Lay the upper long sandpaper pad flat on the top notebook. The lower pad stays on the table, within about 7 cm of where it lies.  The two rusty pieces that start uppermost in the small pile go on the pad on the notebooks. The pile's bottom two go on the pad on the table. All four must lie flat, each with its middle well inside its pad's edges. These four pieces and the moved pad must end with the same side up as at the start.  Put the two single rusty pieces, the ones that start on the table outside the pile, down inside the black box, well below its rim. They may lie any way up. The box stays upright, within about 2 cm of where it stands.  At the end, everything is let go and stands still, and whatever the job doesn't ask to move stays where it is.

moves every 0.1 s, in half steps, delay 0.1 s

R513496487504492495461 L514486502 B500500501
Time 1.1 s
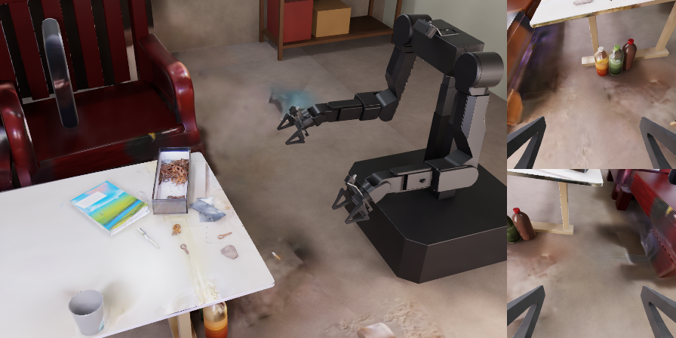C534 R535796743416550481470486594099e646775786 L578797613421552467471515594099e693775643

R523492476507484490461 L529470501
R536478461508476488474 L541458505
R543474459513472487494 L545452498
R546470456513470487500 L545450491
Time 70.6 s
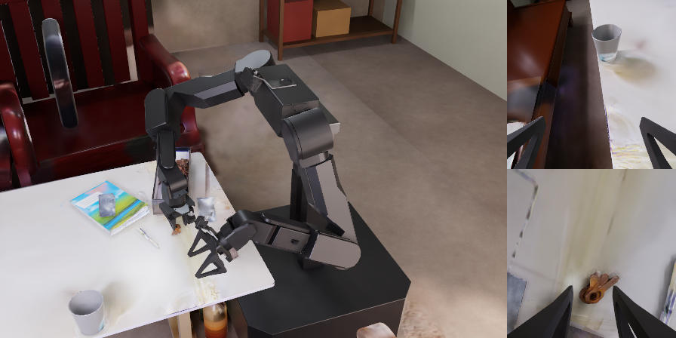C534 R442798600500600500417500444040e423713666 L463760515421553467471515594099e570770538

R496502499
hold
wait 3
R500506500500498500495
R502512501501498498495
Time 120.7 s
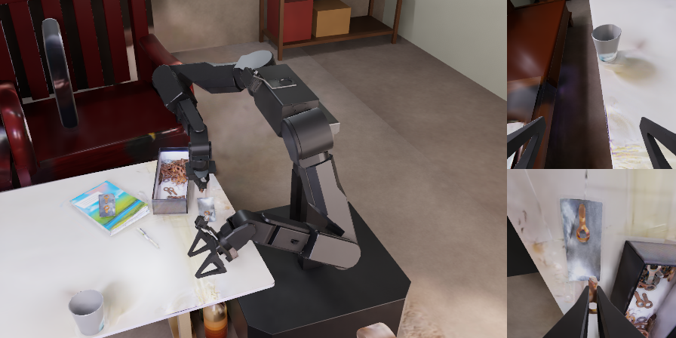C534 R461786633497600504401498485007e427706693 L463760515421553467471515595099e570770538

R514566515506500496500e520558511
R503552509503506497500
R498540506
R501536503
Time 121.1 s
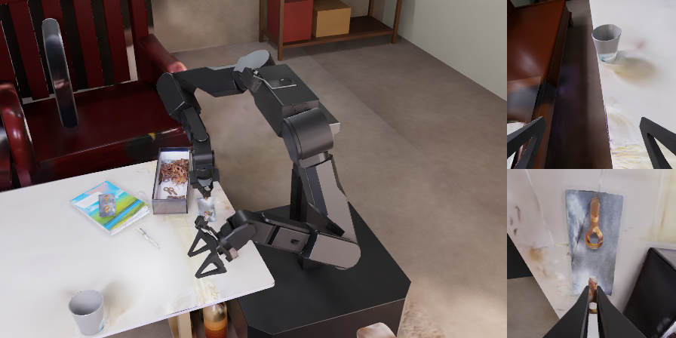C534 R462794635499600505401499485007e429713694 L463760515421553467471515595099e570770538

R507536504
R509530505e513532506
R510528501e513534506
R510528501
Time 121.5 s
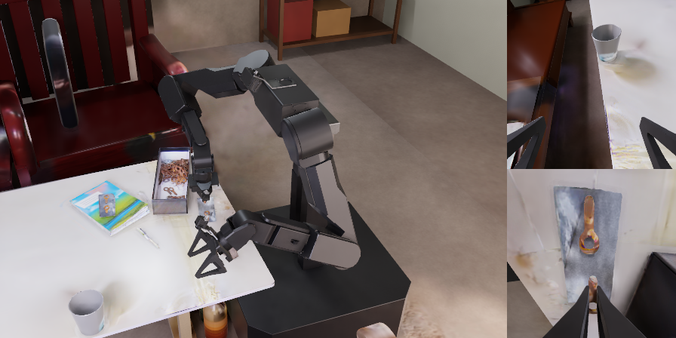C534 R462798634499600505401500485007e430715695 L463760515421553467471515595099e570770538

R503526503
R503526503
R510522503
R510516503
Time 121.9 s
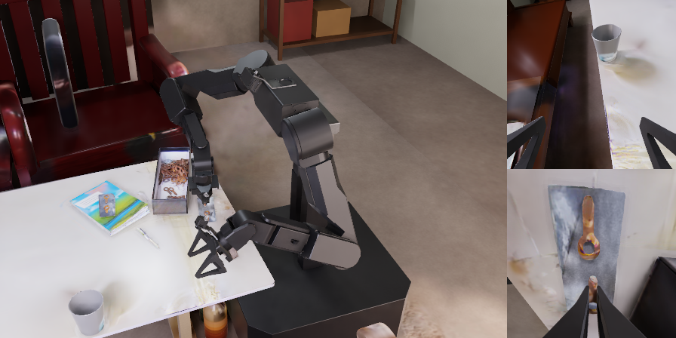C534 R461801635499600506401499486007e431717695 L463760515421553467471515595099e570770538

R510512501
R510512501
R510512501
R510512501
R508510501
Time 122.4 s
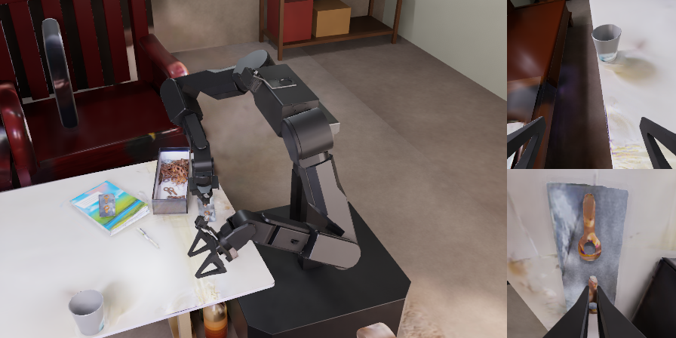C534 R462801635499600506401500486007e431718695 L463760515421553467471515595099e570770538

R504506499
R502504501
hold
R502500501500500500518
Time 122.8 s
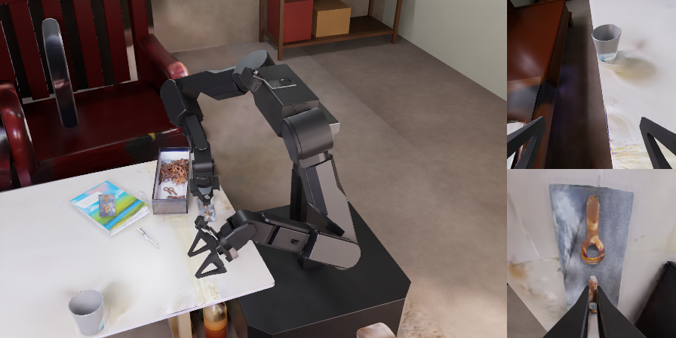C534 R462802635499600506401500486007e431719695 L463760515421553467471515595099e570770538

R502500501500500500518
R502500501500498500513
hold
hold
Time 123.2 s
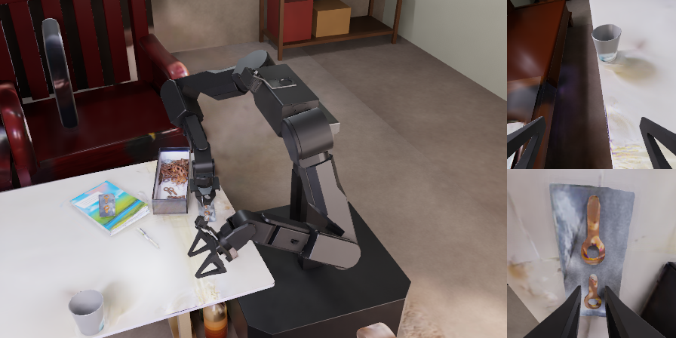C534 R462802635499600506401500486024e431718695 L463760515421553467471515595099e570770538

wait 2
R500474500
R500446500
R502410507
R495386515
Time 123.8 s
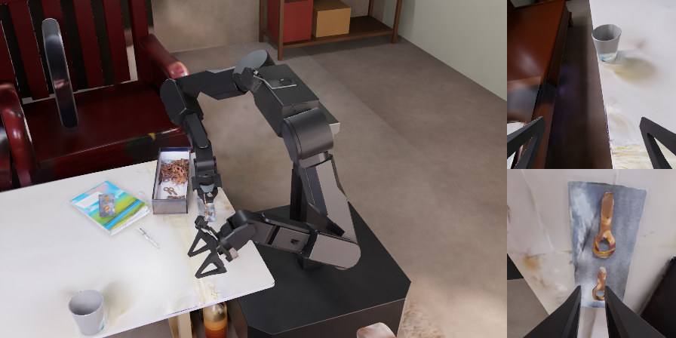C534 R464795636501600509401502484024e431715697 L463760515421553467471515594099e570770538

R502390534495502503500
R512402546
R512428546
R507446536
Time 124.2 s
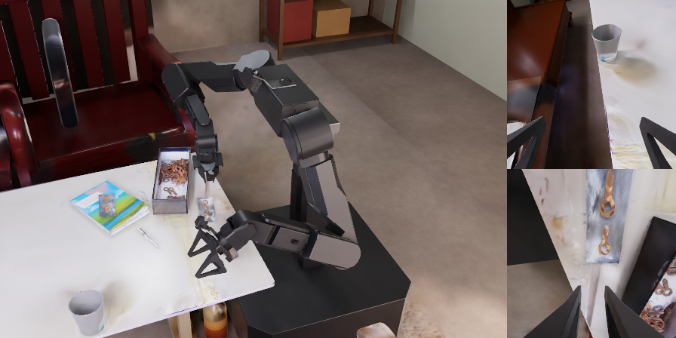C534 R466779645500600508401501485024e433706706 L463760515421553467471515594099e570770538

R501472517
R496484505
R492490499
R492490499
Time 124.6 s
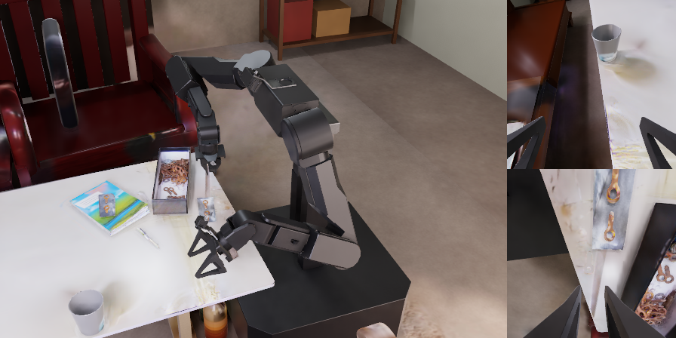C534 R467776647501600507401502485024e435702711 L463760515421553467471515595099e570770538

R492490499
R492490499
R496494501
R498496499
R498496499
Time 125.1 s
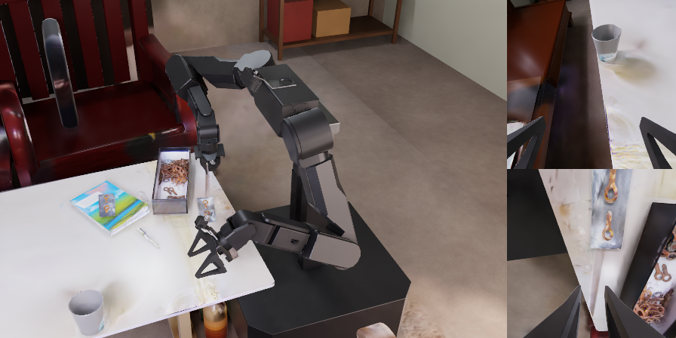C534 R467775647500600507401501485024e435702711 L463760515421553467471515595099e570770538

hold
hold
hold
hold
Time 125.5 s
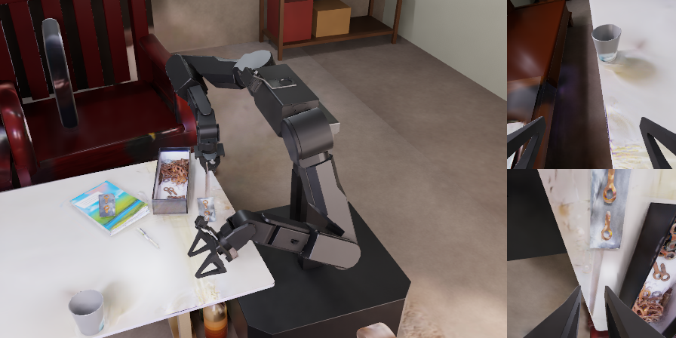C534 R467775647499600506401500485024e435701711 L463760515421553467471515595099e570770538

hold
hold
hold
hold
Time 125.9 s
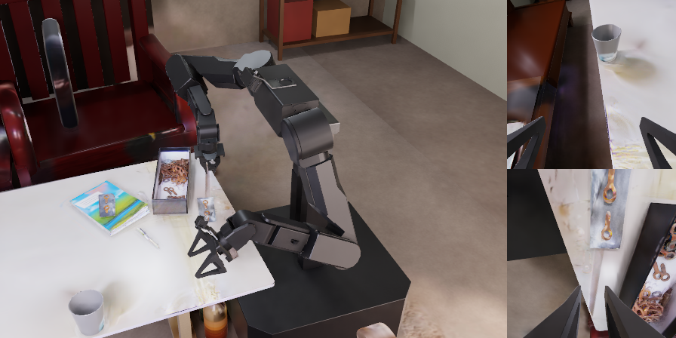C534 R467775647500600506401500485024e435701711 L463760515421553467471515595099e570770538

hold
hold
hold
hold
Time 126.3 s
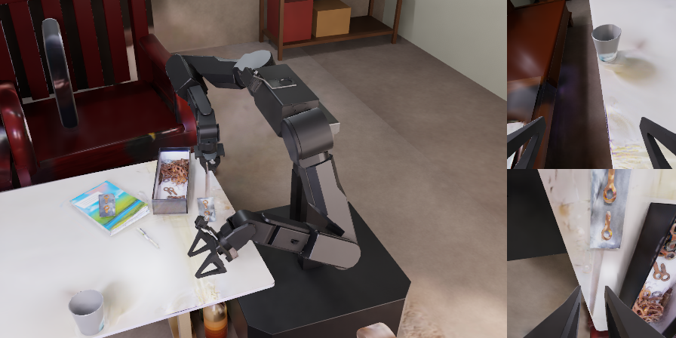C534 R467775647500600506401501485024e435701712 L463760515421553467471515595099e570770538

hold
hold
hold
hold
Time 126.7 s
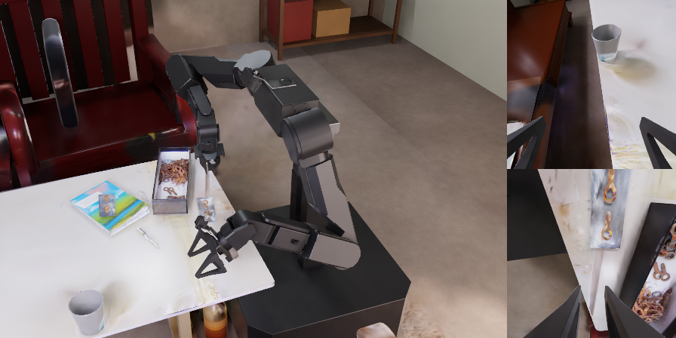C534 R467775647500600506401501485024e435701712 L463760515421553467471515595099e570770538

done
